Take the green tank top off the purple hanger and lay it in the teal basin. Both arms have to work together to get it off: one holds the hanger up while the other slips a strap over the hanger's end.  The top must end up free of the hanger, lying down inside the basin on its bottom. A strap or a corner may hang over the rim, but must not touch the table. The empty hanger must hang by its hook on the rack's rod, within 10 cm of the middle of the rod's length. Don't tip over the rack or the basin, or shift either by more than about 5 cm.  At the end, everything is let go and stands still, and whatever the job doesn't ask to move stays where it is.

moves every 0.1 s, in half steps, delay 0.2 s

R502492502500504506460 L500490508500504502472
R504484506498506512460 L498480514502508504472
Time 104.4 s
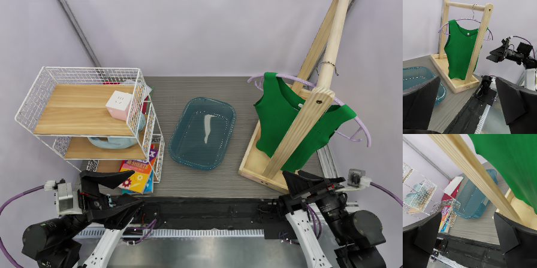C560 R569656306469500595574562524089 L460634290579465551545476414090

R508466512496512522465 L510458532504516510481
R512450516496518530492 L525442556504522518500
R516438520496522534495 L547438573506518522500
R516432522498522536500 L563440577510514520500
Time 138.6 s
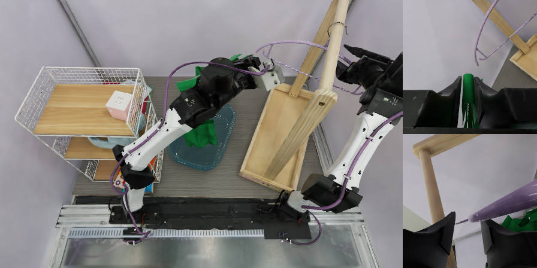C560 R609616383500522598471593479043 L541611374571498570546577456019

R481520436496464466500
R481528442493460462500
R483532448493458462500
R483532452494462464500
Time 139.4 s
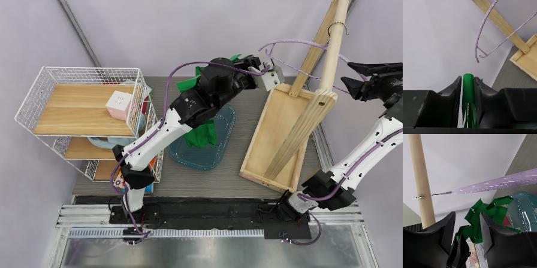C560 R609619369480526594508596475043 L541611374571498570546577456019

R488520466494482486500
R490514470494486490500
R490514472494486492500
R488516472494488494500
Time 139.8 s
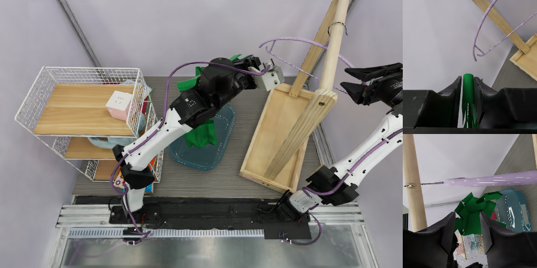C560 R608621366474529592521595476043 L541611374571498570546577456019

R488512474496490498500
R490508478496494500500
R490504482
R492500484
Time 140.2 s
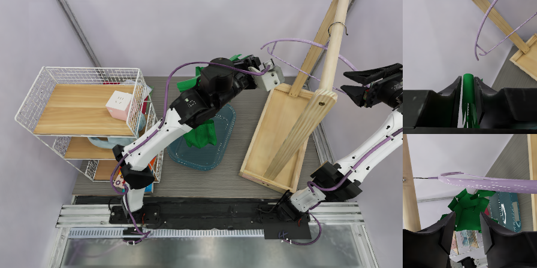C560 R608623365471532590526593476043 L541611374571498570546577456019

R494498486498500506500
R494498488498500506500
R494498490498500506500
R494498492
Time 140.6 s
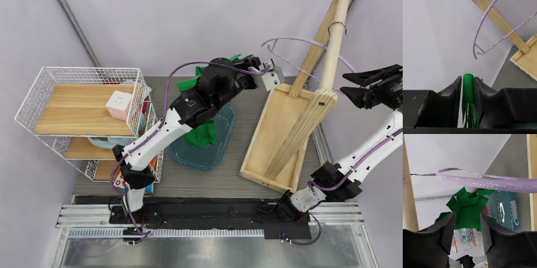C560 R607623364471532590526593475043 L541611374571498570546577456019

R496498496
hold
hold
hold
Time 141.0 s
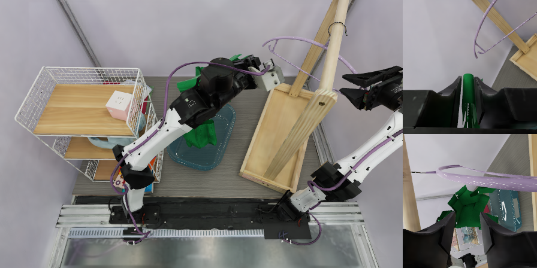C560 R606623363470532590525594475043 L541611374571498570546577456019

hold
L498508494
L496518490
L490536478500500502490
L482538468
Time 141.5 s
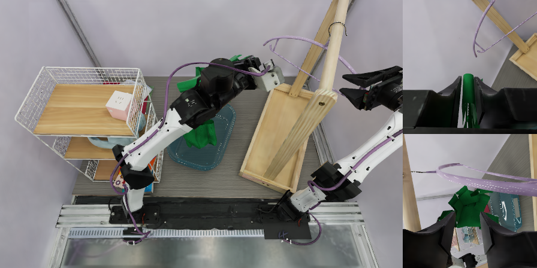C560 R607623363470532590524594475043 L542615374571500570544577455019

L477538456504500496490
L477534450506500494490
L481536460508500494490
L484544472506498494490
